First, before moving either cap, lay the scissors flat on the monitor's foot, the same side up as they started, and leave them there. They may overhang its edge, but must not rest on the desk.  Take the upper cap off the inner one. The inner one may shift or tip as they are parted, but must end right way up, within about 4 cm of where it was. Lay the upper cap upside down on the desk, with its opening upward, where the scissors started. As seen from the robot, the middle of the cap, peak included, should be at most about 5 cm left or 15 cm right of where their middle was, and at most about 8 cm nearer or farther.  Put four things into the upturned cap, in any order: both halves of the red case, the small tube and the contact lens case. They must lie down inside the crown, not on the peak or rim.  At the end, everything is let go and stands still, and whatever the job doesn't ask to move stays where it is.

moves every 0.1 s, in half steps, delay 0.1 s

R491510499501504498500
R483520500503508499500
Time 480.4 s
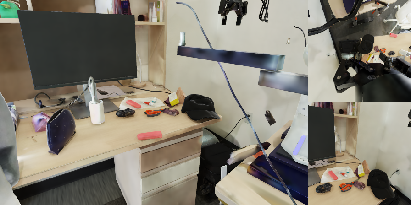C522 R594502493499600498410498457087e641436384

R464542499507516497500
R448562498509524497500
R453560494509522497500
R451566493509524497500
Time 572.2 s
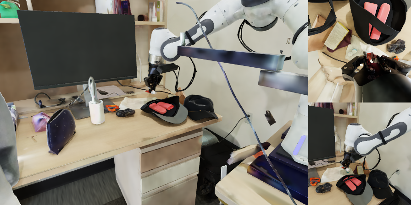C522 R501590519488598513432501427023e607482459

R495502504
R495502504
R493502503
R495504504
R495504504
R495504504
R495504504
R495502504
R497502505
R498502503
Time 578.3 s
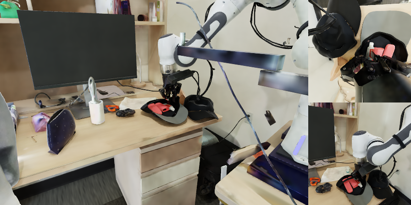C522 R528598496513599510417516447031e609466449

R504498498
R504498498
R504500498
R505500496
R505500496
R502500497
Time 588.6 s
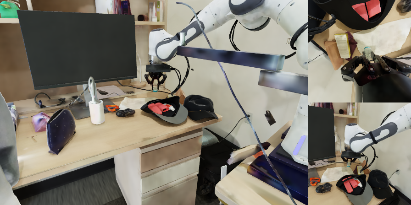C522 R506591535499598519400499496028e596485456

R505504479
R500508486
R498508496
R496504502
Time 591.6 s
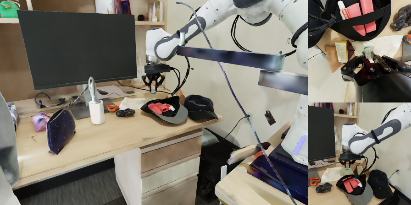C522 R502590521499599516401502484028e597479453

R528474393501464484490
R534478392503464482490
R538482393503464482490
R544490394504464483490
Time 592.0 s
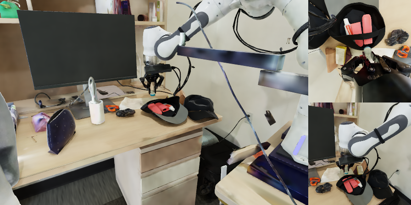C522 R501589507501599515405506470028e597473449

R546494395504464483490
R547498401503466485490
R546508405504468488490
R544518411504470488490e502452455
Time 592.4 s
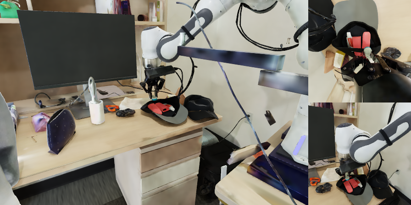C522 R503590492506599515411512456028e598468446

R538516434503476492490e500460461
R531526456505480493490
R526530477505484496490
R523522492507488497490
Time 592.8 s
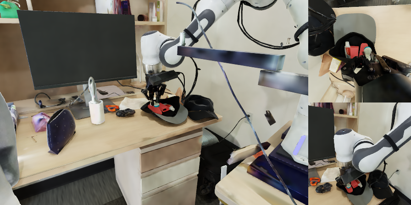C522 R506595481508599515416515447028e596466443

R515522503506492499490
R505522511504494501490
R498524513504496501490
R496520509
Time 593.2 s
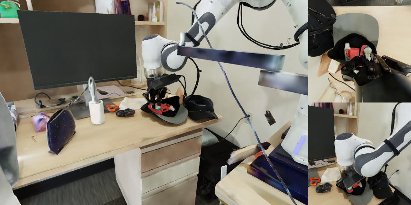C522 R507599480509598516418516445028e595467443

R491516513
R485512514
R483510517
R484510520
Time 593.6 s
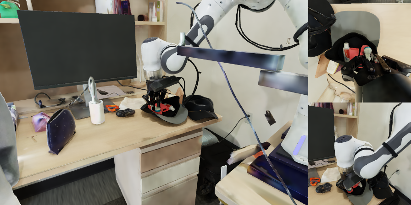C522 R506601481509598516418516445028e594469444

R485510519
R487510518
R493508514503496499514
R496508512503496499509
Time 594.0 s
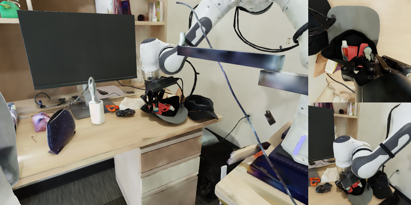C522 R504602483508598517418516445028e593471445

R500506510501496498509
R503504509
R502502508
R503502507
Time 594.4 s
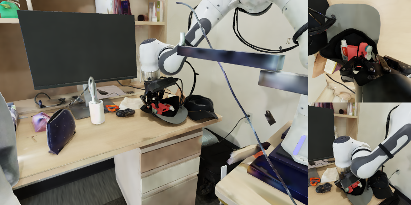C522 R504603483508598516418515445037e593472445

R503500507
R501500503
hold
hold
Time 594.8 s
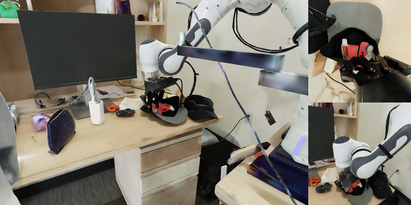C522 R504603484508598517419516444037e592472445

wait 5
R501492498
R501486498
R501470496
R500452493
R504426491500502500505
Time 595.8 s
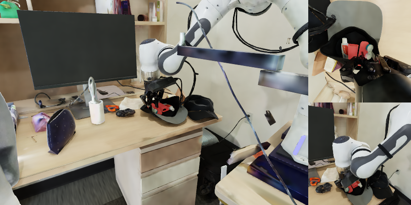C522 R503602485508598518419517444037e592471444

R511406491500502500505
R532388496499502502527
R552380499498500503523
R577378505496500509540
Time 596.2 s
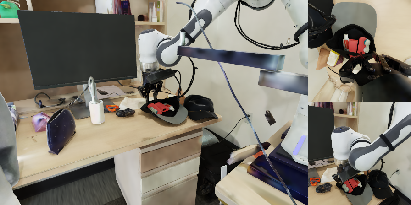C522 R500590486504598518418514444049e595466441

R593382506495500514533
R597394504496500517524
R594408502496498519514
R581432493497498515505
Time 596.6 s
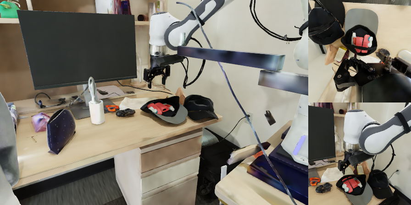C522 R508573490496599516417506444085e606455436

R565450487499500512500e545442429
R546472483e524460444
R529484479
R523490482
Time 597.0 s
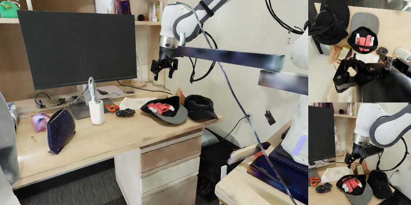C522 R515566491490598514418500443087e613448430

R519494486
R517496490
R515494493
R512494496
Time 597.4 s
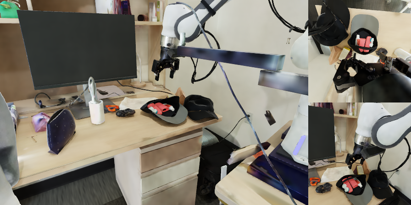C522 R517566489490598514417500444087e613447427

R507496497
R499496497
R497500498
R494500498
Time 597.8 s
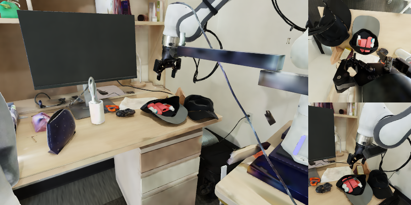C522 R518565489490598515417500444087e614446425

R496502499
R497502501
R496502502
R496502502
R497502501
R497502501
R497502501
R497502501
R497502501
R497502501
R497502501
R497502501
R496500502
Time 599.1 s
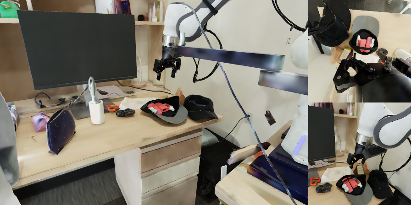C522 R518565489490598515417500444087e614446425

R496500502
R496498502
R496498502
hold
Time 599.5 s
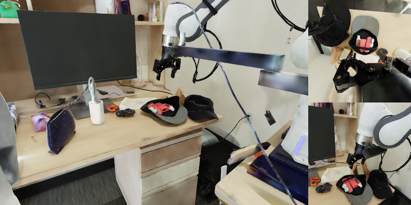C522 R518565489490598515417500444087e614446426

done
